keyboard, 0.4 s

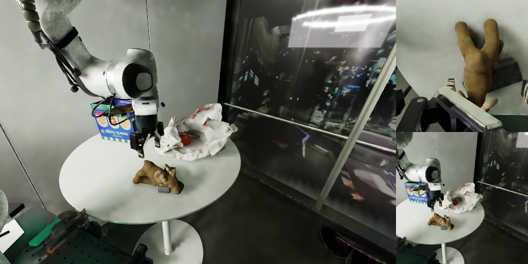R -170 349 526, 1 100 -3, 46 3 89, 79. Camera 500, 2 44 90, 100 -4 0

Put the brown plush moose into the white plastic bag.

> x1
